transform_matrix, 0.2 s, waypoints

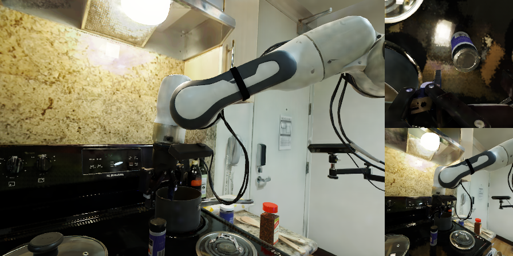R 668 69 215, 11 -2 -99, 18 98 0, 77. Camera 344 513 418, 47 -88 1, -88 -47 5
matrix: -0.978 0.177 0.107 0.668 0.176 0.984 -0.018 0.069 -0.109 0.002 -0.994 0.215; gripper: 0.077

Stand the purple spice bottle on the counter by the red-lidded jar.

matrix: -0.977 0.184 0.105 0.666 0.183 0.983 -0.022 0.072 -0.107 -0.002 -0.994 0.169; gripper: 0.078
